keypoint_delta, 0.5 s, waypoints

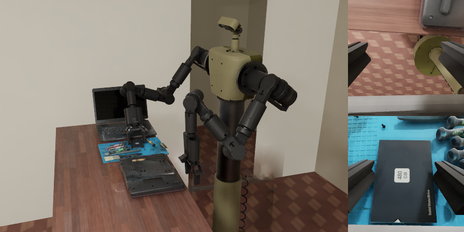R -204 837 1860, 14 78 -60, -97 0 -23, 69. L 77 784 1375, 4 100 2, -34 -1 94, 78. Camera 852, 0 34 94, 100 0 0

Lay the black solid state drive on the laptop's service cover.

R500484500493500499507500502 L498499502
